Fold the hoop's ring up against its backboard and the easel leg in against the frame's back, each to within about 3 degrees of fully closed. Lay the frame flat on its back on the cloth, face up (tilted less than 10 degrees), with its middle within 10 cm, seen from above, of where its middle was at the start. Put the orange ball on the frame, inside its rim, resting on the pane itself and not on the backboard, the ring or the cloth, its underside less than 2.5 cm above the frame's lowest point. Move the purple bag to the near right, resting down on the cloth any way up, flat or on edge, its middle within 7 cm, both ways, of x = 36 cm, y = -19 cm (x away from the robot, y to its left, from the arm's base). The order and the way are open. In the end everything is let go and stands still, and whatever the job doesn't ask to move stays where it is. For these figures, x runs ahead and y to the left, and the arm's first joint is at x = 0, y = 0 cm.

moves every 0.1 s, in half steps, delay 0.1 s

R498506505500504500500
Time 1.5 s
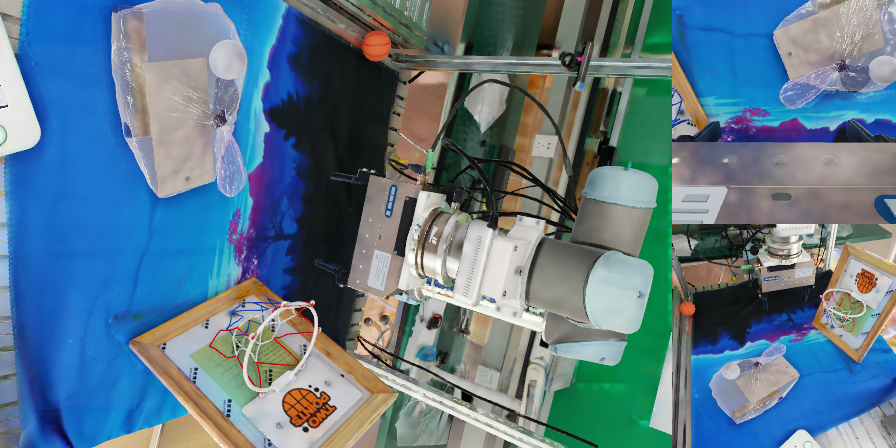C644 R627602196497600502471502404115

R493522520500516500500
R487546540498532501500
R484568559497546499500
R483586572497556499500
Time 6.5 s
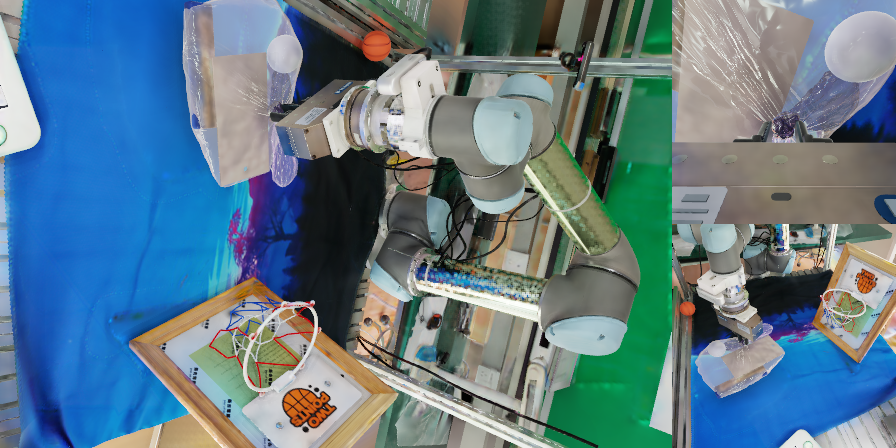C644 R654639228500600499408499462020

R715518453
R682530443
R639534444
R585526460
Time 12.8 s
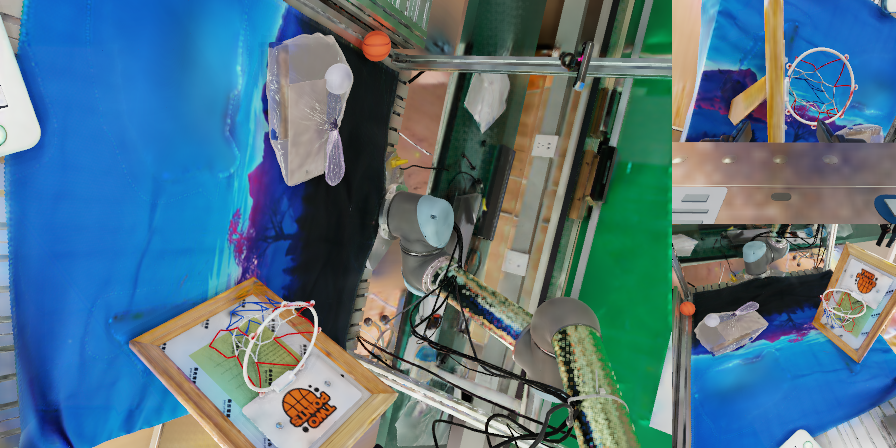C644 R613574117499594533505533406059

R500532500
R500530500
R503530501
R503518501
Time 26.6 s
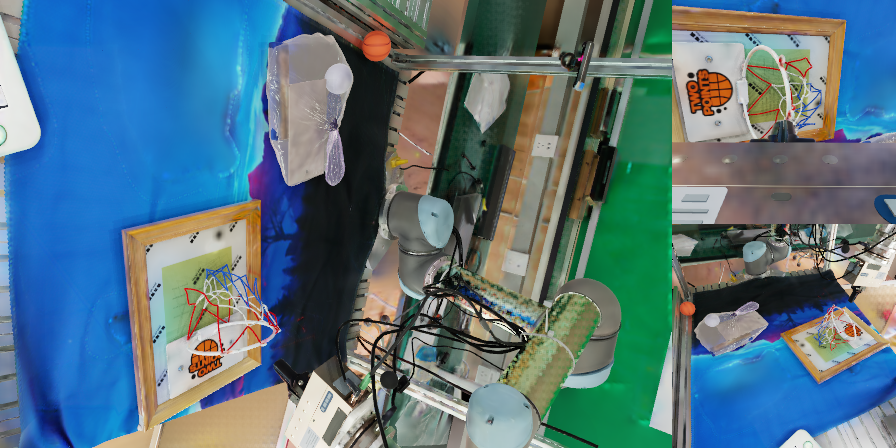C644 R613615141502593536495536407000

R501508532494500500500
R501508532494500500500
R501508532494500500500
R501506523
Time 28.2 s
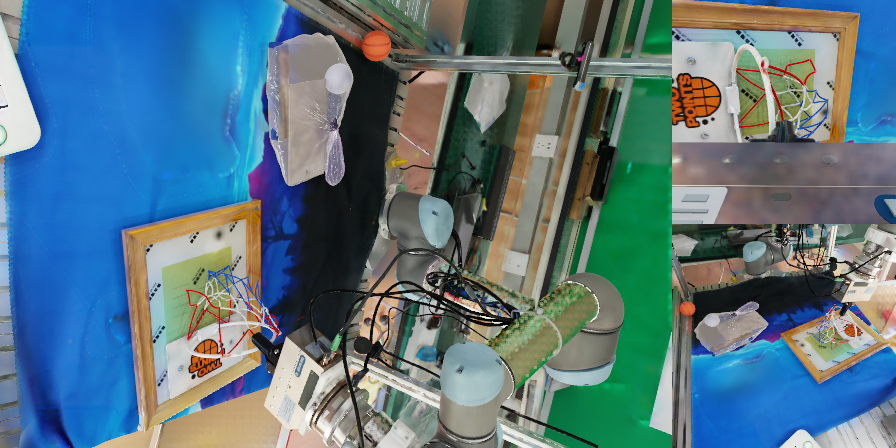C644 R613626145502595532495532405000

R497498467
R497498473504500498500
R499502472
R498504470506500498500
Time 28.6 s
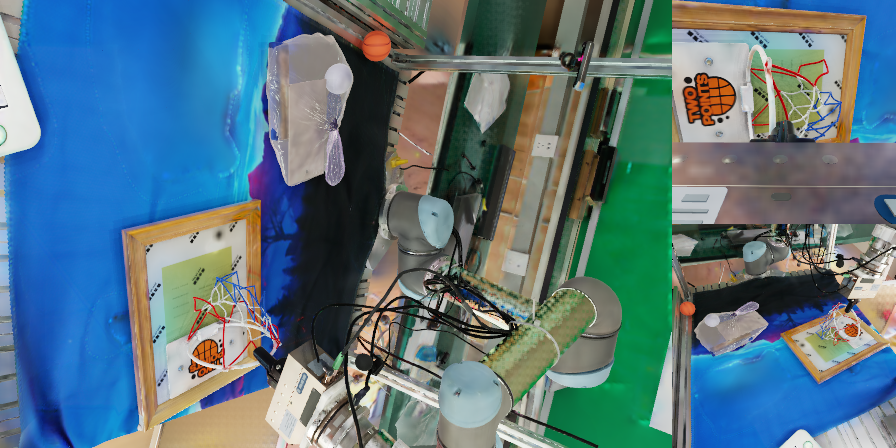C644 R612626139502594534495534406000

R499504466
R497502467506500500500
R497502473
R497506473506500500500
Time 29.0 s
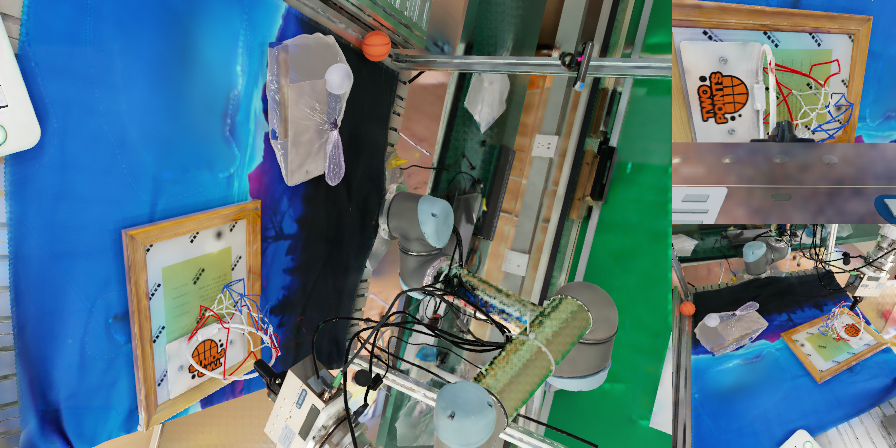C644 R612626133502593537495537407000

R499510472506500500500
R499510468508500499500
R498510468506500500500
R497508473
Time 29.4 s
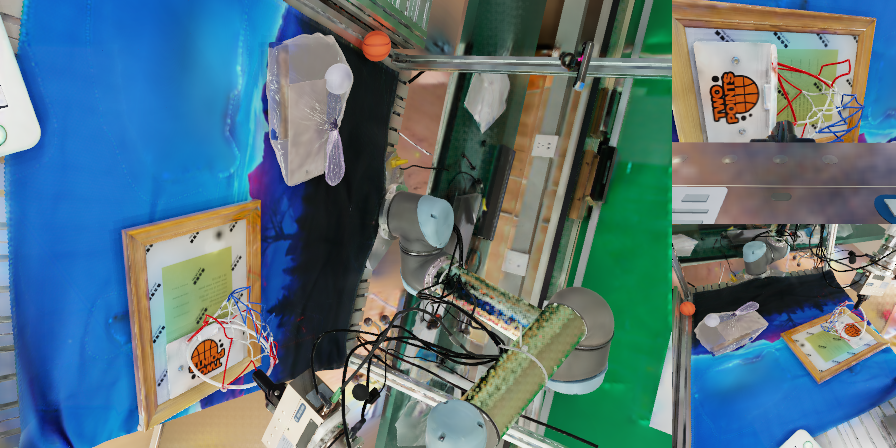C644 R612627128502591541495541409000

R497512473504500500500
R499514472506500500500
R498518470508500499500
R498516470507500497500
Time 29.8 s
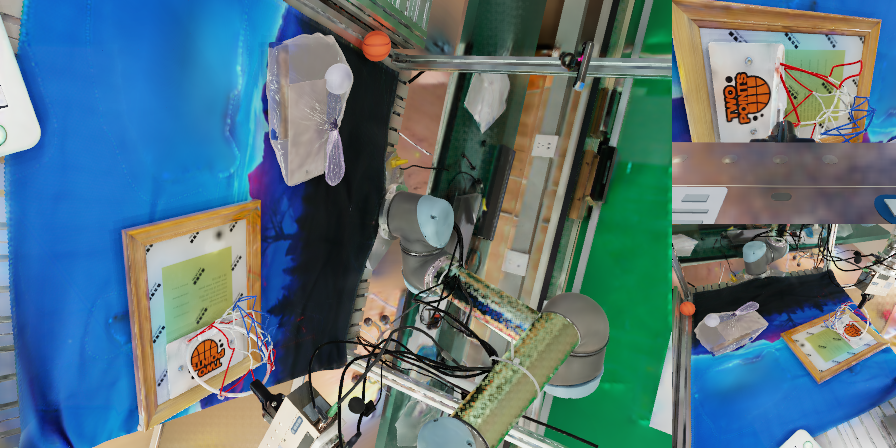C644 R612629123502590544495544410000

R498514475
R498516475506500500500
R499520477506500500500
R497524473509500501500
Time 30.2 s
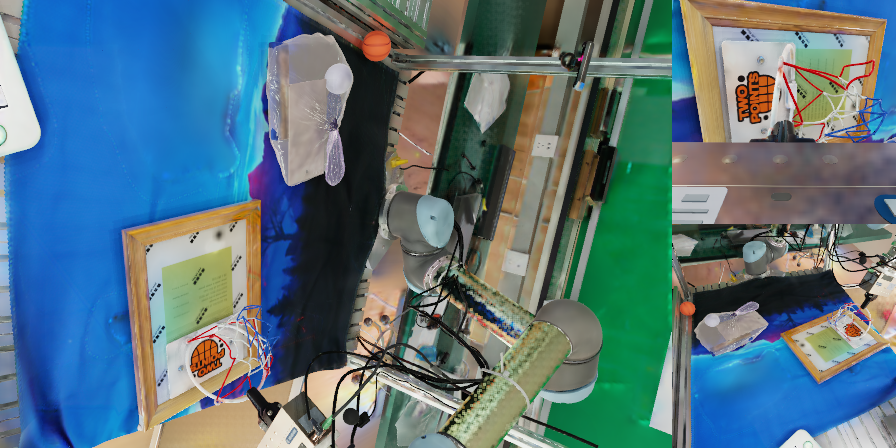C644 R611631118502588548496548412000

R498524475508500499500
R497522477506500500500
R499522481506502500500
R499524481506502500500
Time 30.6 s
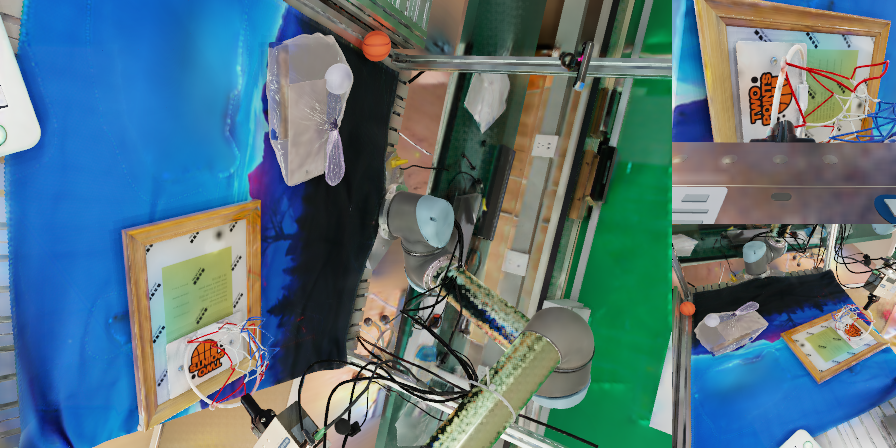C644 R611635114503586551496551414000

R500528478506500500500
R498528479506500498500
R499526483506500500500
R498526486506500500500
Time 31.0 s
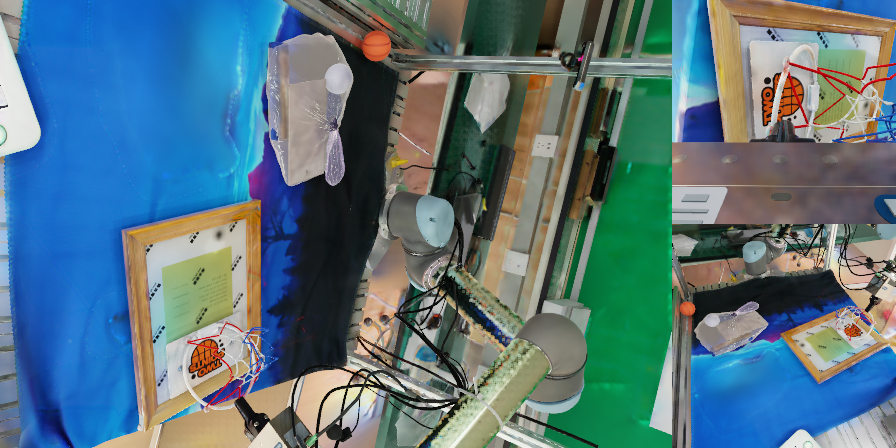C644 R611639111503584555495555416000

R499528487506500500500
R499530487
R500526489506500498500
R500522489
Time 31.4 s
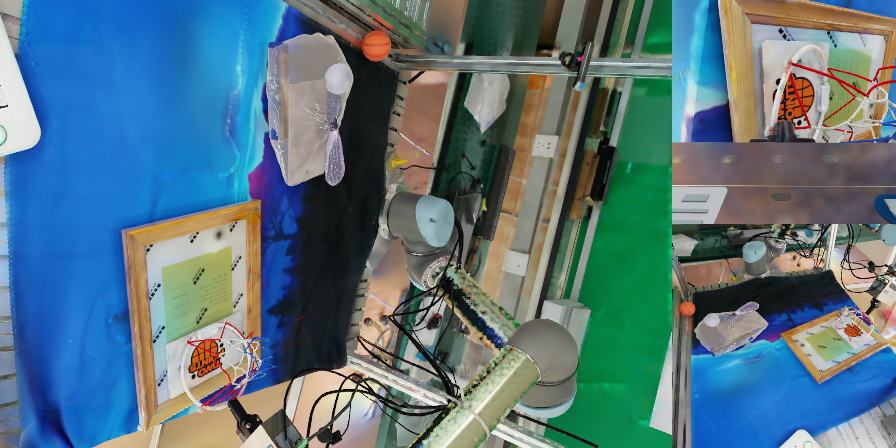C644 R611643108503582557496557418000

R499518492
R500516494503500501500
R498518494
R500520496504500500500
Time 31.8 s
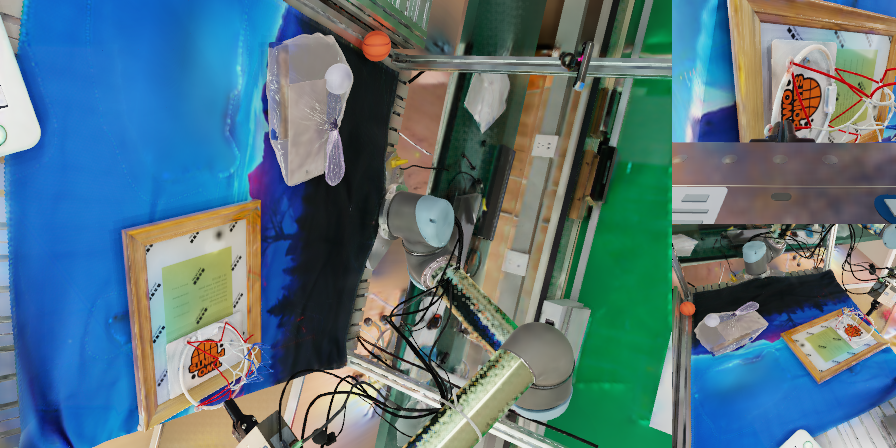C644 R611646107503581559496559419000

R500518496
R501516497
R498514496
R498514496502500499500
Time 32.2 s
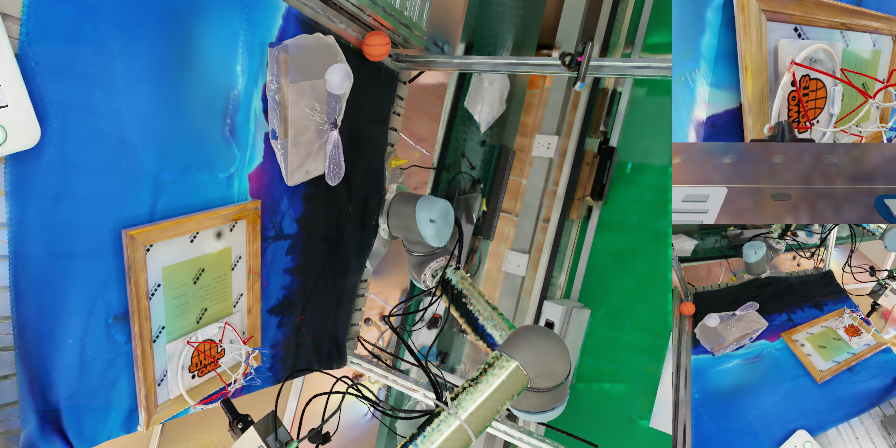C644 R611648106503580560496560420000

R501514497
R499508498
R500508500
R499510498
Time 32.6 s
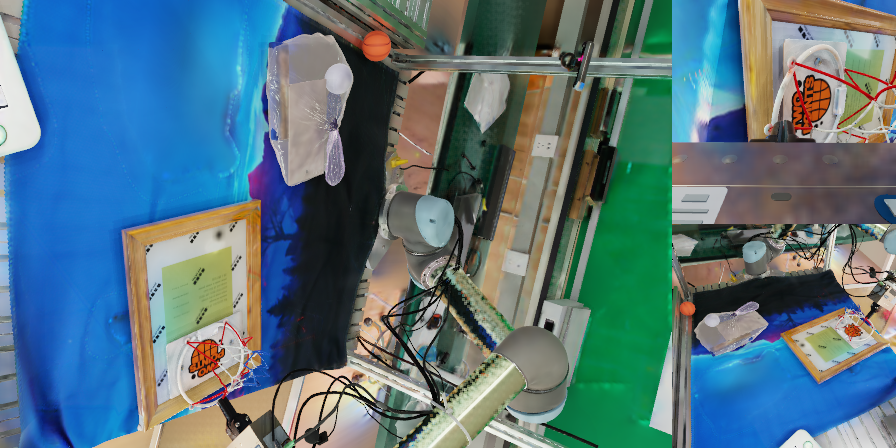C644 R610649106503580560496560420000

R500512500
R499512498502502499500
R502510499
R502508499
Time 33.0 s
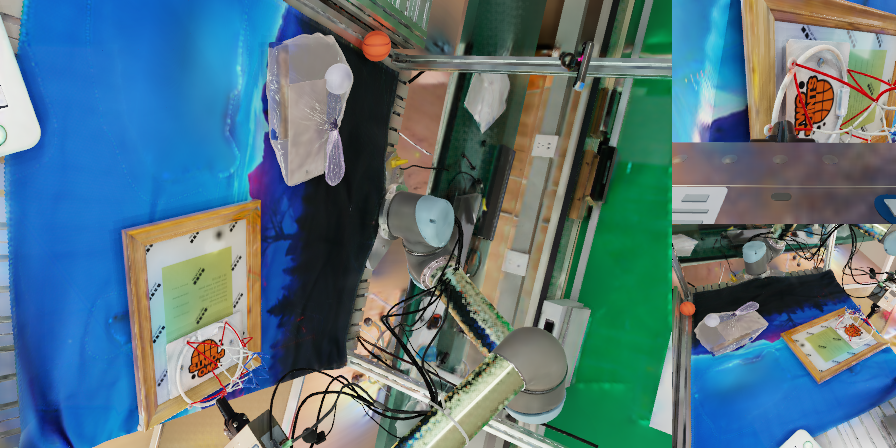C644 R611651106504579561496561421000

R500508500
R499508498
R499510498
R499510498
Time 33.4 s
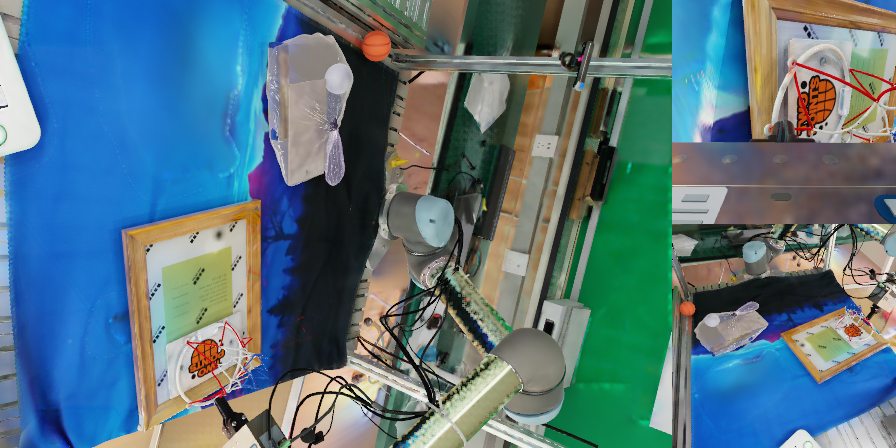C644 R610652106504579561496561421000

R500510500
R502510499502500499500
R502510499
R500508500
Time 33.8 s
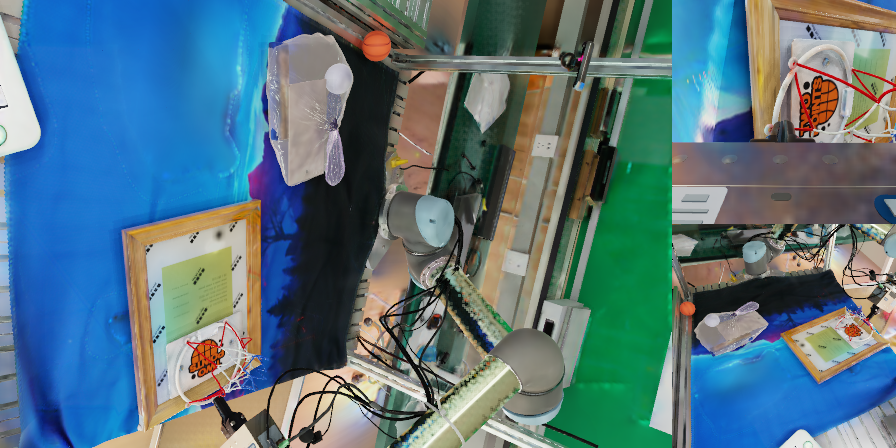C644 R611653105504579561496561421000

R500506500
R500504500
R500504500
hold
hold
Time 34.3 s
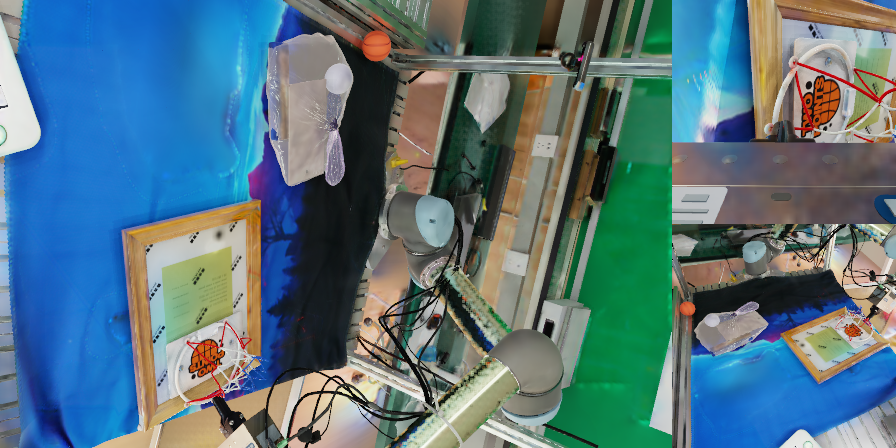C644 R611653105504579561496561421000

R500504500
R500504500
R500504500
R501504502
R500506500
R500506500
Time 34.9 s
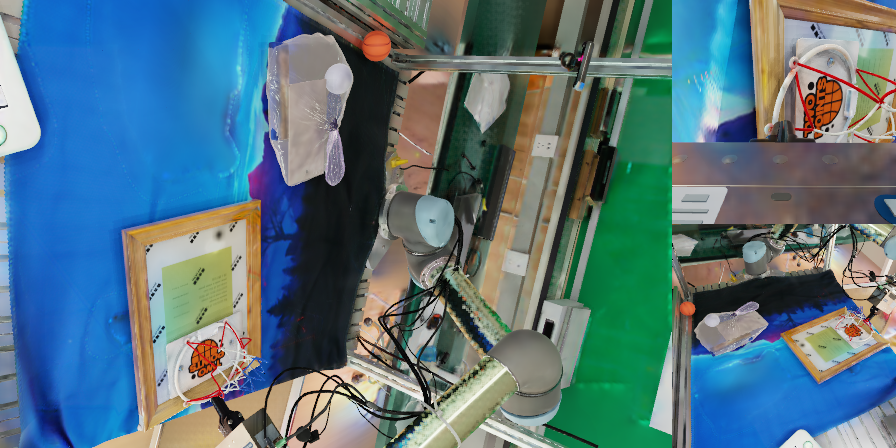C644 R611654105504579561496561421000

R500504500
R500504500
hold
R500500500
hold
R500498500
R502496499
hold
R500468478500500500514
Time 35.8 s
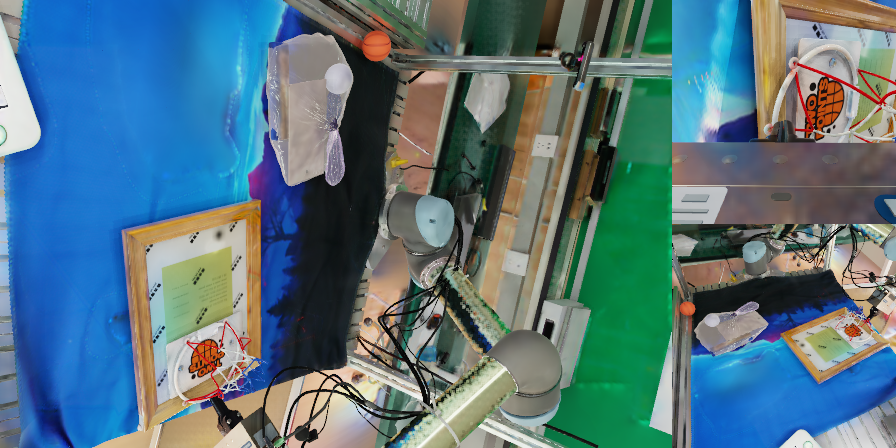C644 R611655105504579562496562421000

R499440457498500501506
R508406453490506502522
R524396468482512503519
R535380485474516505540
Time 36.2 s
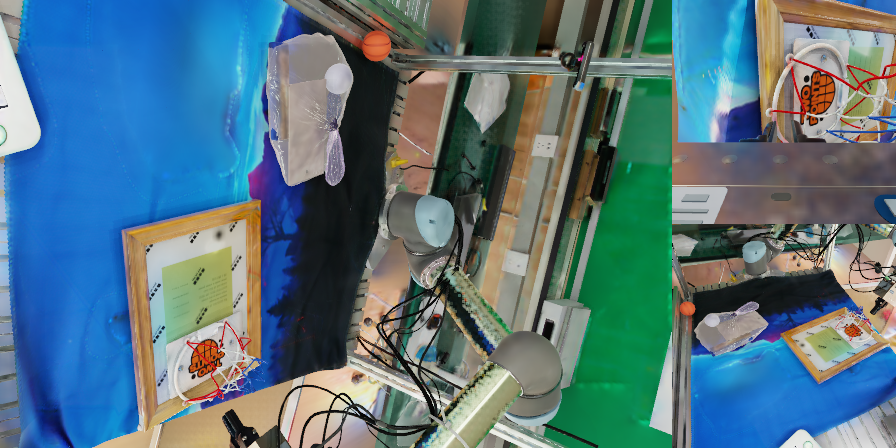C644 R612642099505582557493558419024

R538374493470518506535
R540372496469518504540
R540372496469520504538
R525418498480512504525
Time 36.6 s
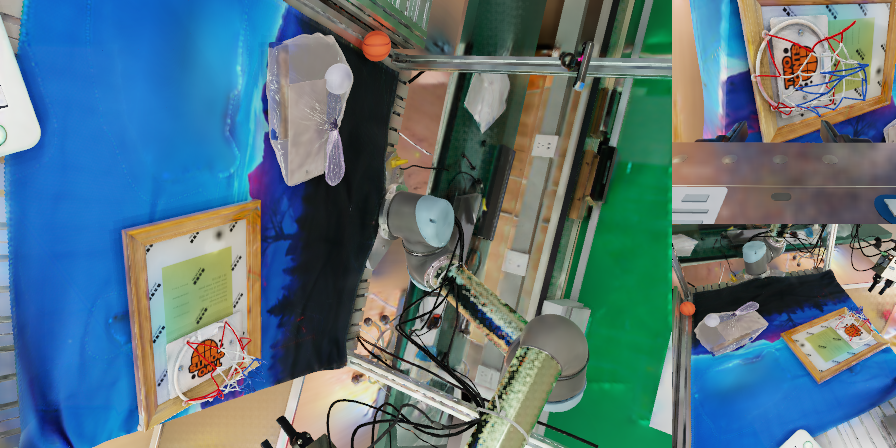C644 R619620097509591541482542411082

R511462500490506502509
hold
R500494500
hold
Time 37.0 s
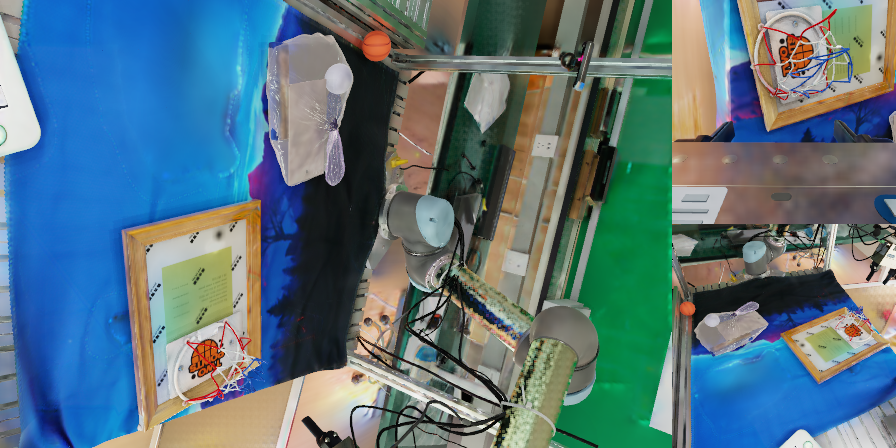C644 R620615097509593537479538410091

hold
R499498507
R495500528498506501500
R486500560498510501500
R480500593496516502500
R478500624494520502500
